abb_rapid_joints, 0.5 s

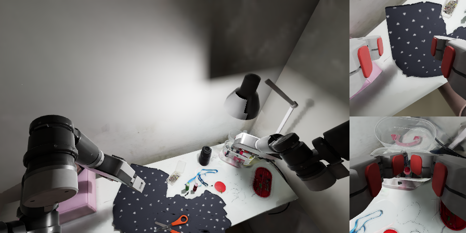R joints -4 72 122 97 32 -52 -33, 520 -342 77, 51 -16 -85, -43 -90 -8, 13. L joints -110 -115 156 -118 0 141 -49, 338 170 133, 20 -7 -98, -37 -93 -1, 104. Torso joints 117. Base. Camera 77 -1 757, 69 -2 -72, -1 -100 1
T_ROB_R: MoveAbsJ [-3.6,72.0,122.0,97.3,32.0,-51.8,-32.8], vmax, fine, tool0;
T_ROB_R: g_MoveTo 13.0;
T_ROB_L: MoveAbsJ [-110.3,-115.5,156.3,-117.8,0.2,141.0,-48.8], vmax, fine, tool0;
T_ROB_L: g_MoveTo 103.9;
Set_torso [117.3];
Set_base [0.0,0.0,0.0];

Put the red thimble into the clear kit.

T_ROB_R: MoveAbsJ [-4.6,72.1,121.8,96.6,31.1,-51.7,-32.1], vmax, fine, tool0;
T_ROB_R: g_MoveTo 12.9;
T_ROB_L: g_MoveTo 104.9;
